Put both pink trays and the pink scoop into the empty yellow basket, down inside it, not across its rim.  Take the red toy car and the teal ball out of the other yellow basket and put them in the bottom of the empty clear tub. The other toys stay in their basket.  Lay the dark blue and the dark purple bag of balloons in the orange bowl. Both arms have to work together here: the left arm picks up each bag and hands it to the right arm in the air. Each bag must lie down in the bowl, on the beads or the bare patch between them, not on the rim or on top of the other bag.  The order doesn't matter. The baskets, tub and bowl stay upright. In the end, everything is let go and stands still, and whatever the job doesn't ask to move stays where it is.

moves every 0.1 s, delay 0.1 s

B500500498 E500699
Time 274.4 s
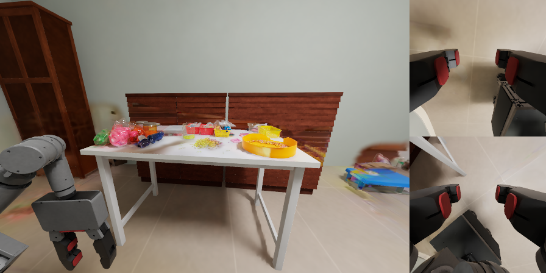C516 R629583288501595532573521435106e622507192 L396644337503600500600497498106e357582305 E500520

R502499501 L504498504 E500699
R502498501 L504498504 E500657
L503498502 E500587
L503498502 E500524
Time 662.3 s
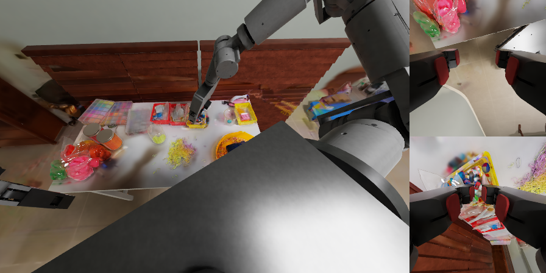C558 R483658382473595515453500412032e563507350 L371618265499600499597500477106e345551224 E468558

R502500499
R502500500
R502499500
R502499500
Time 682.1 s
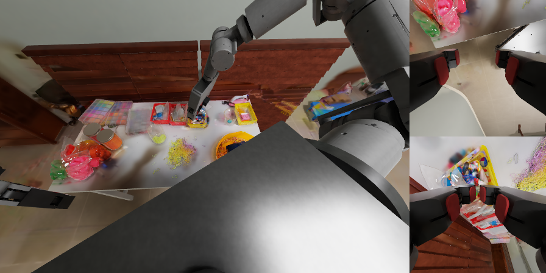C558 R482654383473595514453499412013e564508351 L371618265499600499597500477106e345551224 E468558

R502500499500500500525
R502500500
R503501500
R502500499500500500520
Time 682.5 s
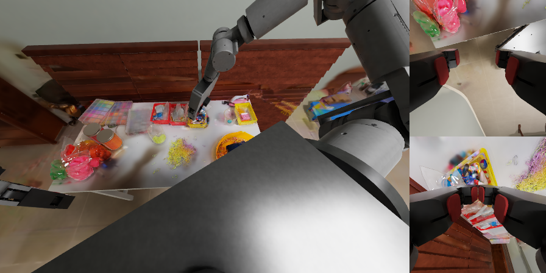C558 R482654382473595514453499412010e565508351 L371618265499600499597500477106e345551224 E468558

R502500499
R502500500
R502501500500500500514
R501500500500500500511
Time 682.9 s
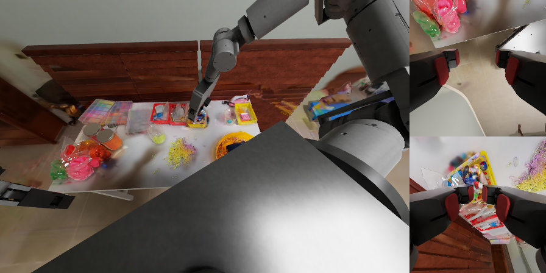C558 R483655382473595514453500412035e565507351 L371618265499600499597500477106e345551224 E468558

hold
R500500500500500501510
R500500500500500501510
hold
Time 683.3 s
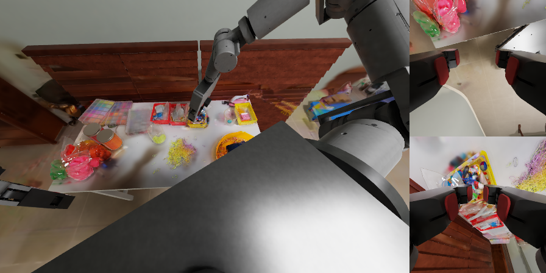C558 R483655382473595514453499412031e565507351 L371618265499600499597500477106e345551224 E468558

R500500500500500500507
R500500500500500500515
hold
R500500500500500500507
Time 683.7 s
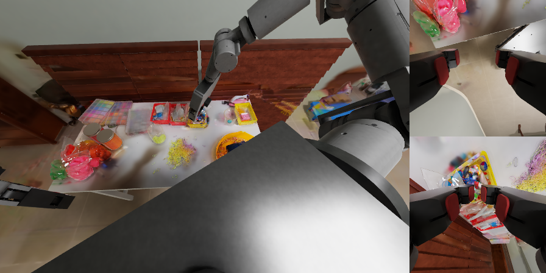C558 R484655382473595514453499412023e565507351 L371618265499600499597500477106e345551224 E468558

R500500500500500500516
hold
R500500500500500500507
R500500500500500500519
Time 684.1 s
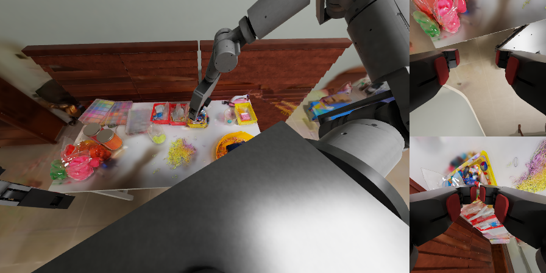C558 R483655382473595514453499412028e565507351 L371618265499600499597500477106e345551224 E468558

hold
R500500500500500500507
R500499500500500500523
hold
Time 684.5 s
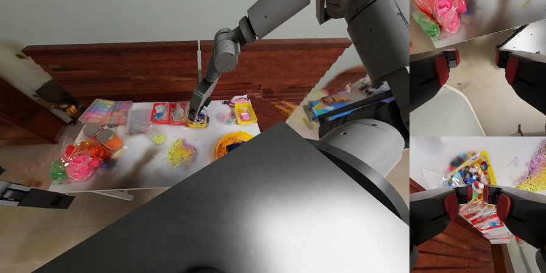C558 R483655382473595514453500412037e565507351 L371618265499600499597500477106e345551224 E468558

hold
R500500500500500500520
hold
hold
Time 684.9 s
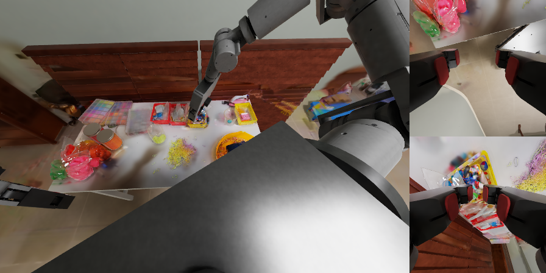C558 R483655382473595514453500412024e565507351 L371618265499600499597500477106e345551224 E468558

R500500500500500500517
hold
hold
R500500500500500500514
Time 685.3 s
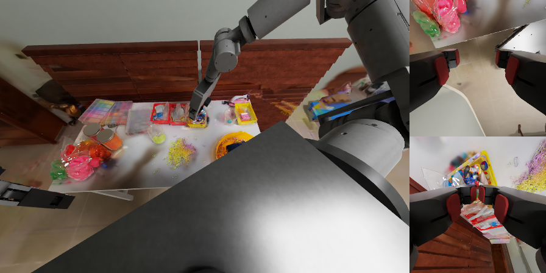C558 R483654382473595514453500412025e565507351 L371618265499600499597500477106e345551224 E468558

hold
hold
R500500500500500500510
R500500500500500500512
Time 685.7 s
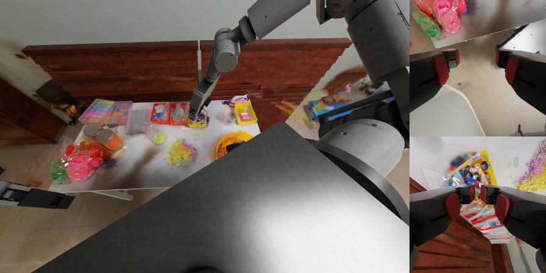C558 R483654383473595514453500412031e565507351 L371618265499600499597500477106e345551224 E468558

hold
R500499500500500500507
R500500500500500500523
hold
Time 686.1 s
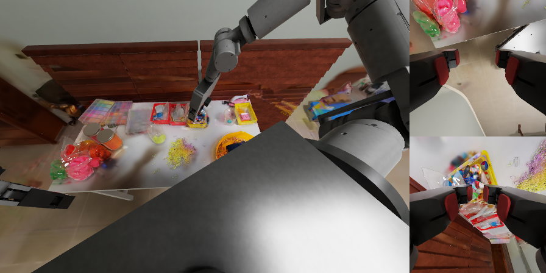C558 R483654383473595514453500412035e565507351 L371618265499600499597500477106e345551224 E468558

R500500500500500500505
R500499500500500500520
hold
hold
